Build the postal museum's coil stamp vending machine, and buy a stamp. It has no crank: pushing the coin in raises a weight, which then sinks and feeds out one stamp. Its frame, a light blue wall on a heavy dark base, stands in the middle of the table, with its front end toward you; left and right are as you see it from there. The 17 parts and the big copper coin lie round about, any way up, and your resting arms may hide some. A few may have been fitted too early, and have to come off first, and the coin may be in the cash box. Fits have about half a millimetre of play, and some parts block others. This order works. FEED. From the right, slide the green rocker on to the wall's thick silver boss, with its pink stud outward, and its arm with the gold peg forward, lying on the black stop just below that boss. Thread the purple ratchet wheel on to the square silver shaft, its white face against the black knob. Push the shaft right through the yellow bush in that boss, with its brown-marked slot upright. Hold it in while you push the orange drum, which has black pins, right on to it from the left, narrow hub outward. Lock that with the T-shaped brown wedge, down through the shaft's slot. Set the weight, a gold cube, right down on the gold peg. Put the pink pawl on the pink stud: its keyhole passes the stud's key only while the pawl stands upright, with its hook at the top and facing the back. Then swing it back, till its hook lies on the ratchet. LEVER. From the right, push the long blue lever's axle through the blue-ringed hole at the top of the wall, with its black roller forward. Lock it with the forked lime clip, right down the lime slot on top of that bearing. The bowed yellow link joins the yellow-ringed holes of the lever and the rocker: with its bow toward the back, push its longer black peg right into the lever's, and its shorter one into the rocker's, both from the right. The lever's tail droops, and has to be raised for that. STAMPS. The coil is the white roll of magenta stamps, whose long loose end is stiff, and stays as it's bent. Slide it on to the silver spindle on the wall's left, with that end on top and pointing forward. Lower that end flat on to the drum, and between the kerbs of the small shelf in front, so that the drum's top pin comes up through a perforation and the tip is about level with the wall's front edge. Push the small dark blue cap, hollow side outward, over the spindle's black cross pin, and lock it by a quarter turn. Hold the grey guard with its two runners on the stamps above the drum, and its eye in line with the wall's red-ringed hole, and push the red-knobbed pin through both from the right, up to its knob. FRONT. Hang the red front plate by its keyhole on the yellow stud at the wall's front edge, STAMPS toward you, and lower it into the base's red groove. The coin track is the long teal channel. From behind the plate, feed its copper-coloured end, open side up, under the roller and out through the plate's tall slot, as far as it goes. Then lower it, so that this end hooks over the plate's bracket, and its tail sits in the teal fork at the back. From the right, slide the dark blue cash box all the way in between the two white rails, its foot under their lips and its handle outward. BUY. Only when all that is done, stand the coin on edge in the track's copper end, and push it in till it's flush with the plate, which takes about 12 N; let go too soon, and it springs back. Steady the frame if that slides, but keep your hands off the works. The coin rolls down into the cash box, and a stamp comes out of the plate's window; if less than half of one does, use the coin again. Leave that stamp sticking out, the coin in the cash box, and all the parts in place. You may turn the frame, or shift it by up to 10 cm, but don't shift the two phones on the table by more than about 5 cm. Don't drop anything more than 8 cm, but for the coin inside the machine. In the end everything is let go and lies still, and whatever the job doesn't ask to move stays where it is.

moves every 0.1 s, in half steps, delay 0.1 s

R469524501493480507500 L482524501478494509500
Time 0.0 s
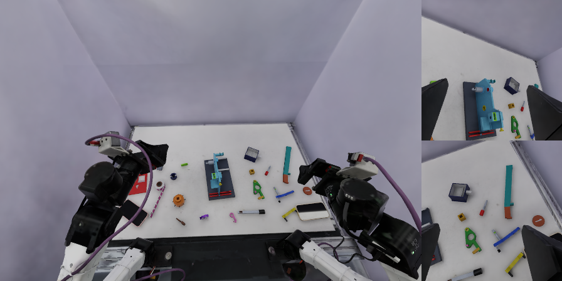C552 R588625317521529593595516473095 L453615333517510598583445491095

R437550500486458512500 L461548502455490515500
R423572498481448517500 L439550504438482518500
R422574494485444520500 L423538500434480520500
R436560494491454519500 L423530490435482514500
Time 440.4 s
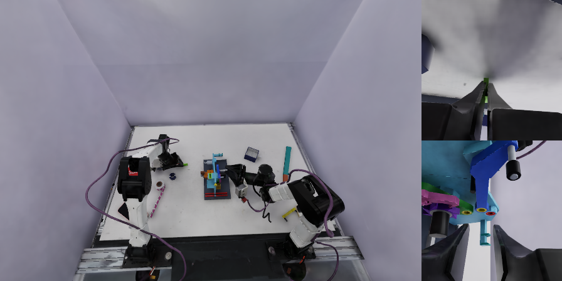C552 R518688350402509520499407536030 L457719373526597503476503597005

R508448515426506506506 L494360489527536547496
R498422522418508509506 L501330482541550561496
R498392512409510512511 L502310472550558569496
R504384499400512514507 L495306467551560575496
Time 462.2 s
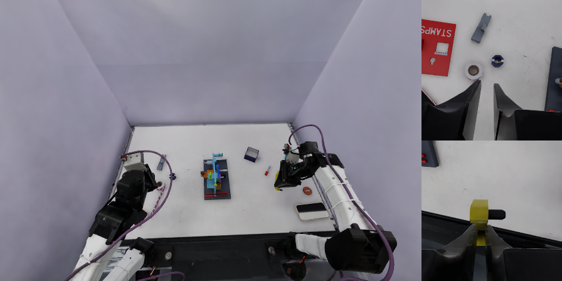C552 R572677328463590525593537502011 L436653328485544588597489522018

R407392524576412508490 L411430486508506526500
R405396523578412508490 L425436488508504524500
R403400525581414511490 L462452496505508517500
R398402528585414512490 L489462502506512511500
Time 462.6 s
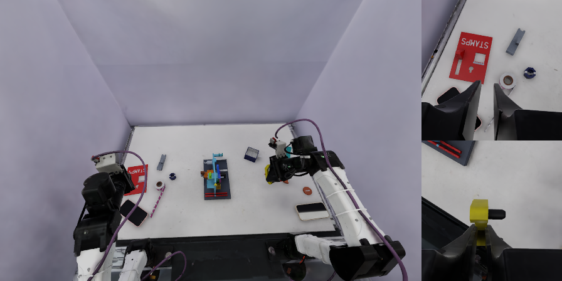C552 R558665330449581531581532549011 L418646324473540588595497530018

R394406528589414514490 L507470509505514507500
R390408527591414515490 L510474512505512505500
R385412524594416517490 L506474511505508505500
R379416521596418517490 L502474511505506505500
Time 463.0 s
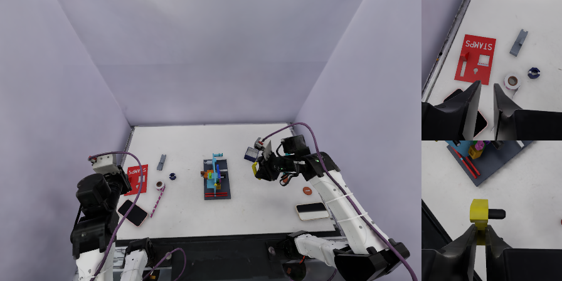C552 R544658331435569530553514583011 L417645323475539588596500528018

R374428516598418520490 L502476511506506503500
R373442510596420521490 L502484511504504503500
R370458501597422524490 L501492508
R367464495599424528490 L499496506
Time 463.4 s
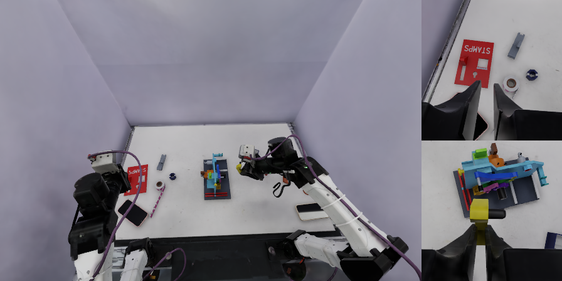C552 R527655331421556523517484597011 L418642324477538590597501525018

R364472478600424532490 L497494504
R366470466601426537490 L498492502
R372468449601428540490 L498492502
R381466434600428544490 L498494502
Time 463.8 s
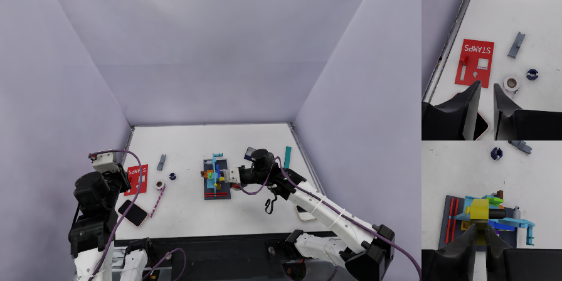C552 R509662325411545509485452586011 L418642324477538590597501525018

R397466423590434545490 L498496502
R412470417582440546490
R435474423565450539490
R453480428550460532490
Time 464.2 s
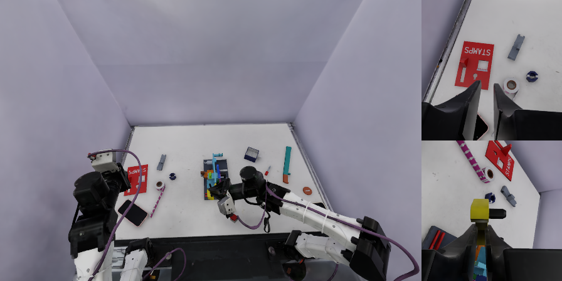C552 R496668312406534492468425558011 L418641325477537590597501525018

R468468456536474528490
R479462476526484524490
R485456492519490521490
R488460496515492519490
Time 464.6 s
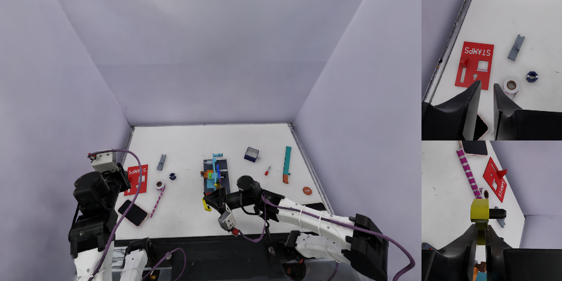C552 R493669305406529485467417544011 L418641325477537590597501525018

R491466494512492516490
R491468492510494514490
R493472495508494511490
R497480495505496509490
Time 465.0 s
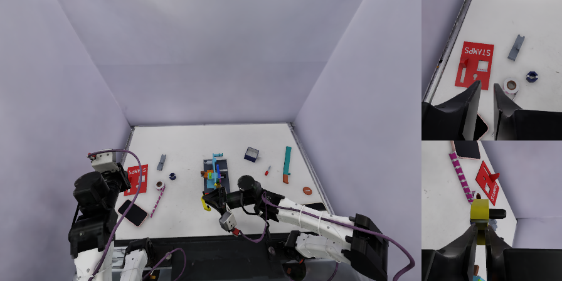C552 R492667305405526484470414541011 L418641325477537590597501525018

R499486496503498505490
R500492498
R500494498
R502496498
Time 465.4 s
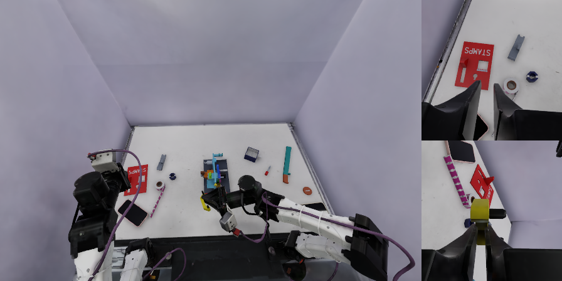C552 R491665305404524483471412539011 L418641325477537590597501525018

R502496500
hold
hold
R502504502
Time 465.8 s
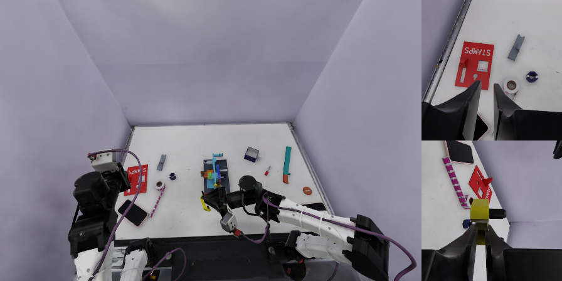C552 R491664304404523483472412538011 L418641325477537590597501525018

R502504502
R502504502
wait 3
L536516504490524496515
L569532509481546495515
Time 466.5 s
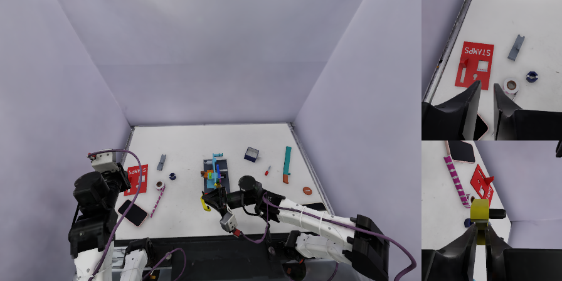C552 R491665304404524483471412539011 L418641325477537590597501525020

L612546510471570493526
L640556508463588490516
L657556493459598487527
L660552475460600485517
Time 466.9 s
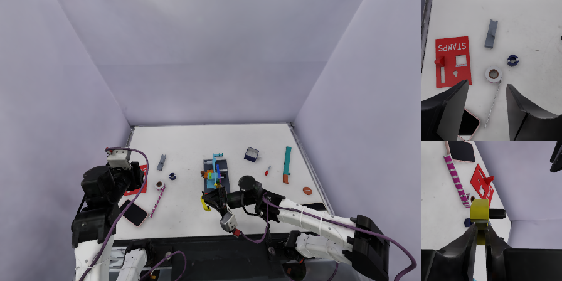C552 R491665304404524484471412539011 L431646328504547588600499496050

L661542455462602482527
L662536437463602480516
L659524420463602476526
L654516409462602472516
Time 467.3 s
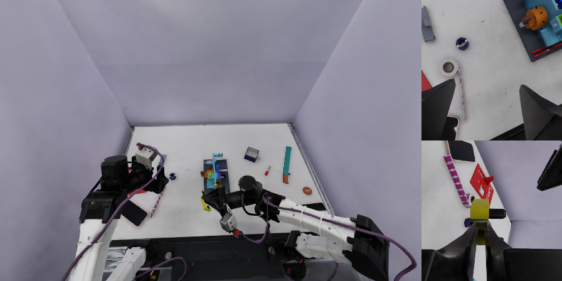C552 R491665304404524484471412539011 L453653325544560567587489453080

L646506396461598467511
L640496387461596463500
L629490393465584464500
L617488403467572466500
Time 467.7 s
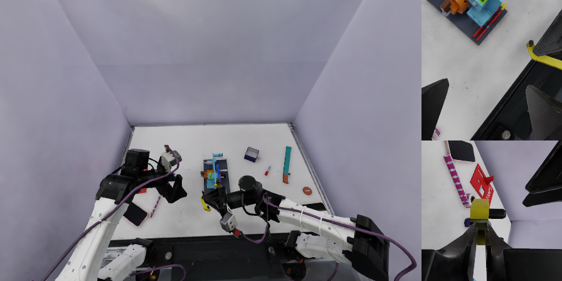C552 R491665304404524484471412539011 L474655315574561529556470423093

L596500420474552476500
L579510434479536482500
L552506456484522487500
L529510468483510491500
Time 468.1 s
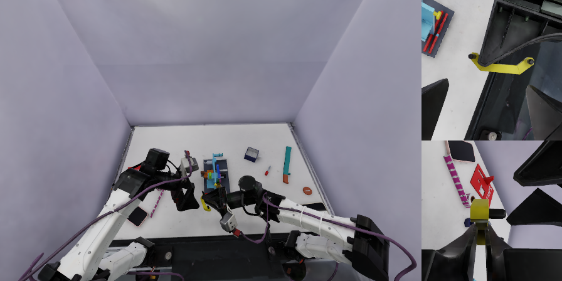C552 R491665304404524484471412539011 L488656306583556504531459414093

L512504478485504494500
L507506479485504495500
L506508477485506495500
L506508475485506495500
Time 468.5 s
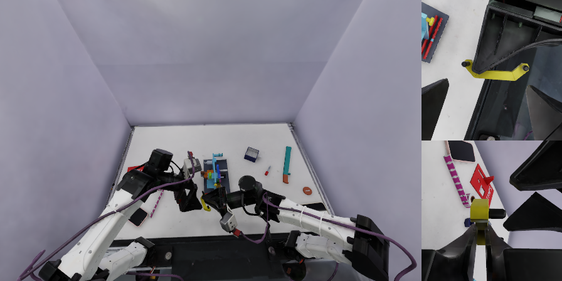C552 R491665304404524484471412539011 L490656306584554503530458414093

L506508477486506498500
L503506482490504498500
L502502488494502499500
L499504494
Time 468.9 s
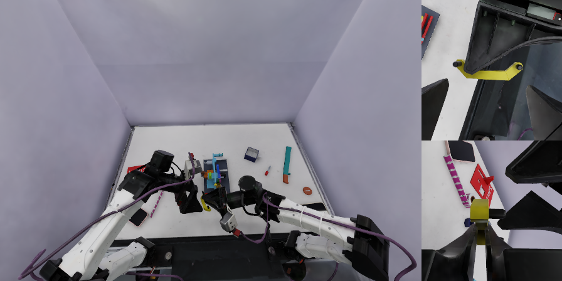C552 R491665304404524484471412539011 L490657304585553499527454415093

L499504496
hold
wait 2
L508508503502500500500
L519514507506500499500
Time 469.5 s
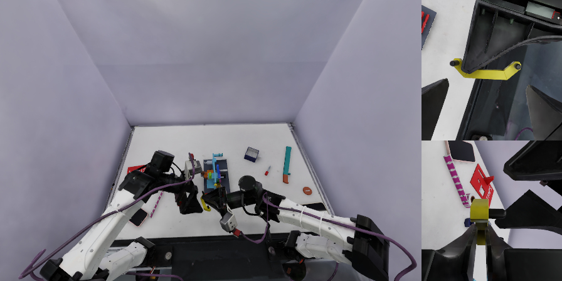C552 R491665304404524484471412539011 L491657303585553498527453416093

L529518509508500499500
L534516516512498498500
L527506523517496497500
L522506528516492499500
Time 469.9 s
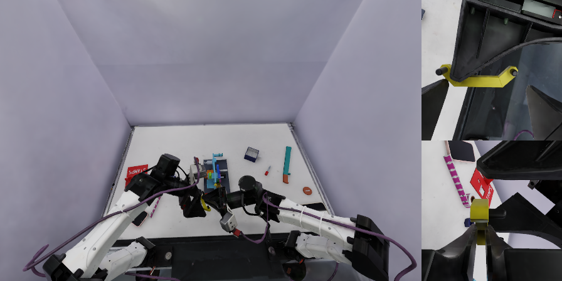C552 R491665304404524484471412539011 L494661300585553493524450417093

L520502529514492498500
L518502527514492498500
L519500523512494498500
L521502520512494498500
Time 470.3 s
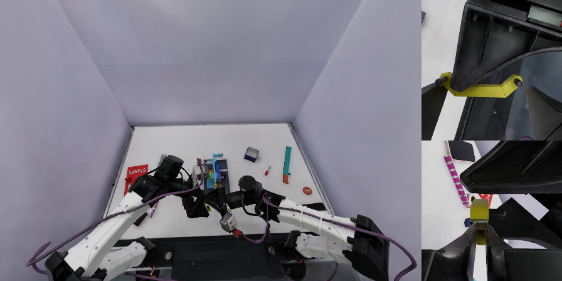C552 R491665304404524484471412539011 L496663301585553494525451417093

L521502518511496498500
L520500517511496498500
L513496518509496497500
L511496518509496497500
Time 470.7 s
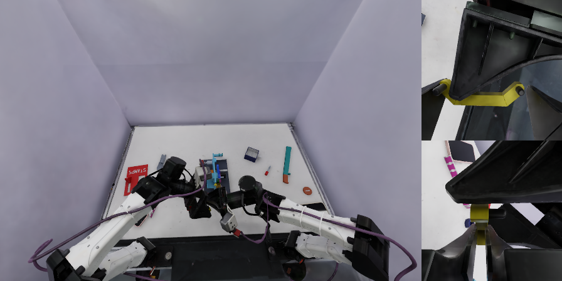C552 R491665304404524483471412539011 L498664301585553495525452416093

L509496518509496497500
L507496517510498500500
L507496517510498500500
L505496517508496499500
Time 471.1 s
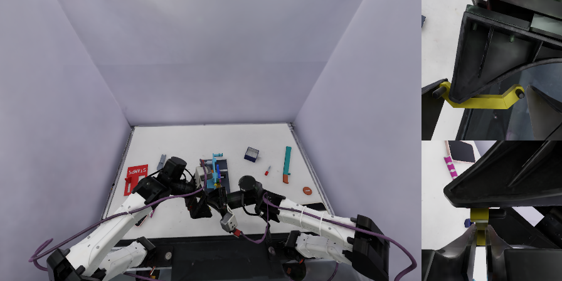C552 R491665304404524483471412539011 L499664301585553495525452416093

L504496515508496499500
L500496512506496499500
L499498508
L497498504
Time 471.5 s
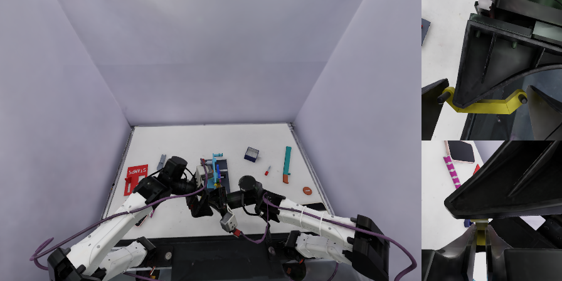C552 R491665304404524484472412539011 L500664302585552498526454415093

hold
hold
hold
L498498500500500500479
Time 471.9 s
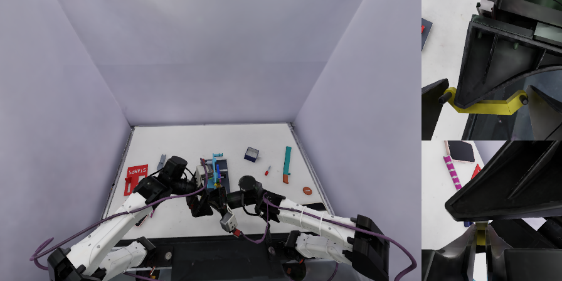C552 R491665304404524484472412539011 L500664303585552498526455415093

L498498500500500500479
L498498498500500500484
L498498498500500500489
L498498498500500500489
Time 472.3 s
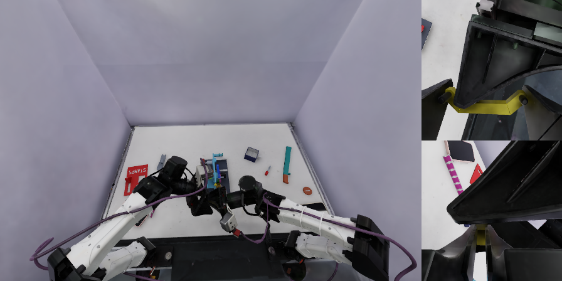C552 R491665304404524484472412539011 L500663303585552498526455415084

L498498498500500500489
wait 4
R500500500
hold
R500500500500500500524
R500500500500500500524
R500500500500500500522
hold
L502504502
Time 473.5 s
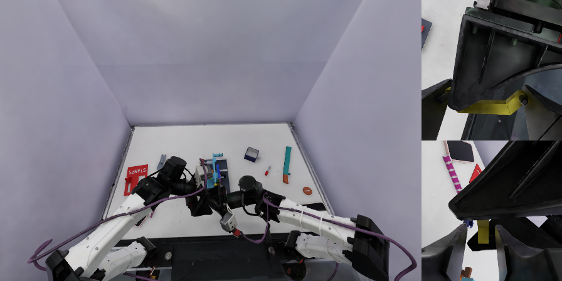C552 R491664304404524484472412538034 L499663302585552498526455415084

L502504502
L502504502
L502502502
L502502502
R510502502498500498500 L502502502
R520502501 L502502502
R534500501496498497500
R547496499
R556494505498498498500
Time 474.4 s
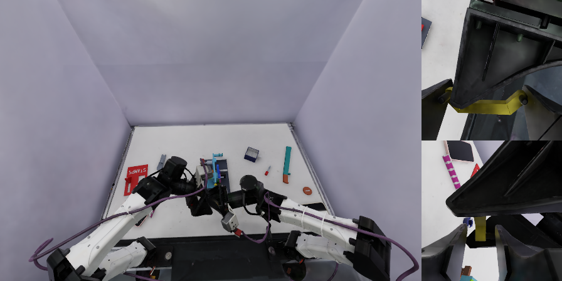C552 R493663305404523484472412538034 L499663302585553498526454415084

R560498506498498498500
R545510499497498495500
R530522493495496493500
R515532484493496491500
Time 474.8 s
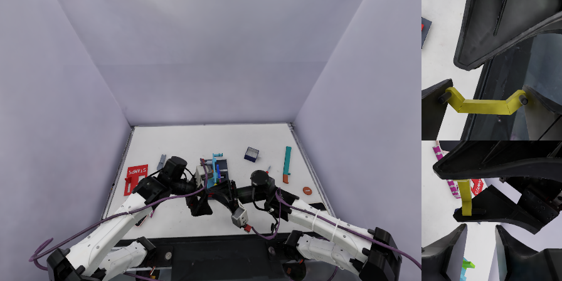C552 R500658308403520486476410536034 L499664302585553498526454415084

R510534487491496491500
R510532489491498492500
R510528489493498493500
R508524491493498495500
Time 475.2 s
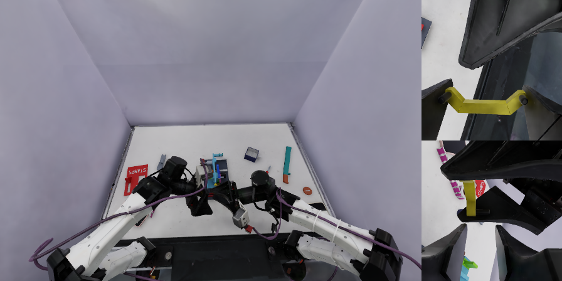C552 R500660307404522485474411537034 L499664302585553498526454415084

R505514495
R502504498
hold
hold
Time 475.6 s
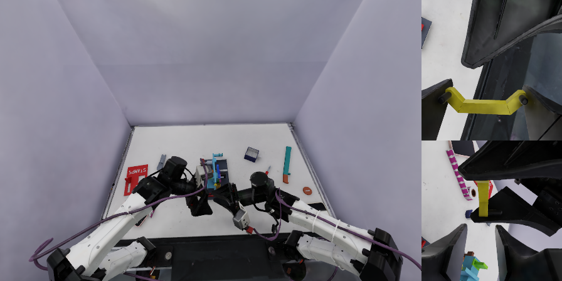C552 R501662306404524483472412539034 L499664302585553498526454415084

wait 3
R525502520491512494500
R549504538480526489500
R576498571466548486500
R587494589456566487500
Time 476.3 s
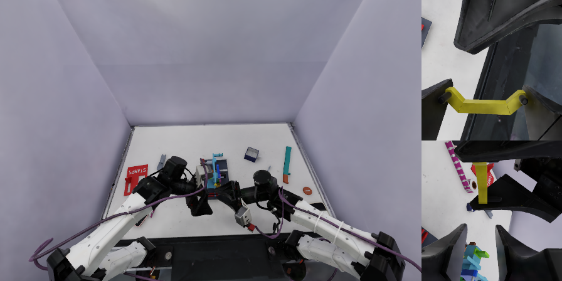C552 R506662310404525489473414543034 L499663302585553498526454415084

R597486603449580490500 L498504500477488502490
R604476608446590493500 L496506499455474505490
R613470601447594500500 L493512503432460505490
R621470594448596506500 L492514501416450507490
